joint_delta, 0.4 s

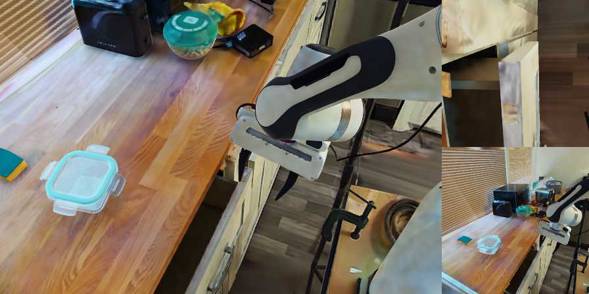R joints -21 -22 -17 -166 24 143 84, 302 -154 202, 20 29 -94, -98 10 -18, 85. Camera 207 363 928, 22 -62 -75, -94 -34 0

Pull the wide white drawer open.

R527577525529519581516500
